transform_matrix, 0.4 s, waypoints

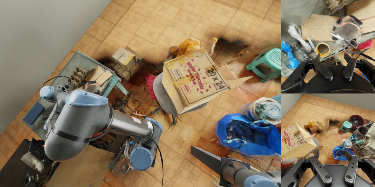R 380 -349 527, 47 -3 -88, -2 -100 2, 87. L 232 856 112, 1 0 -100, 69 -72 1, 87. Camera 173 242 1047, 22 15 -96, 21 -97 -11
right matrix: 0.882 -0.019 0.471 0.380 -0.008 -1.000 -0.026 -0.349 0.471 0.019 -0.882 0.527; gripper: 0.087
left matrix: 0.722 0.691 0.015 0.232 0.691 -0.722 -0.001 0.856 0.010 0.011 -1.000 0.112; gripper: 0.087

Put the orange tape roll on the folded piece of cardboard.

left matrix: 0.706 0.708 0.000 0.221 0.708 -0.706 -0.006 0.862 -0.004 0.004 -1.000 0.097
